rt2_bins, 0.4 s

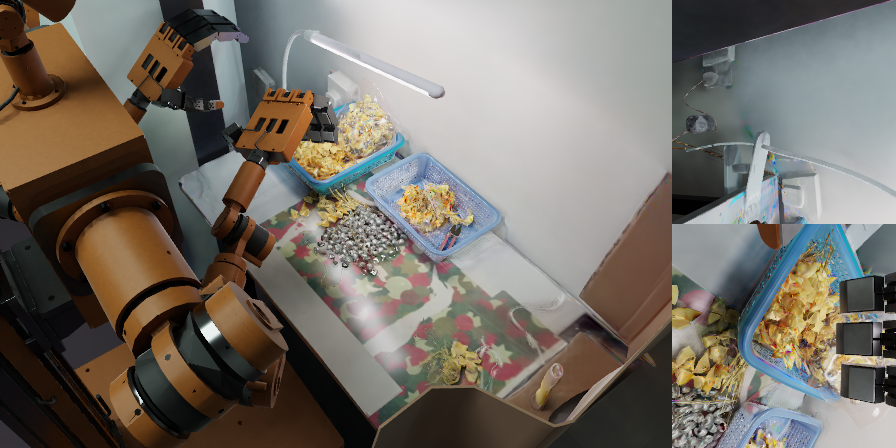R 439 164 132, 17 -1 -98, -93 34 -17, 59, tips -130 -49 135, -160 -116 132, -138 -145 130, -114 -171 117. L 406 434 164, 57 2 -82, 54 75 39, 121, tips -132 38 143, -217 178 106, -192 209 104, -161 233 94. Camera -44 -709 1049, 37 53 -76, 82 -58 0

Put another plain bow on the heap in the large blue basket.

0 84 80 86 134 161 70 123 128 128 128 128 128 128 128 128 128 128 128 128 128 128 128 128 128 128 0 128 128 128 128 128 128 128 128 128 128 128 128
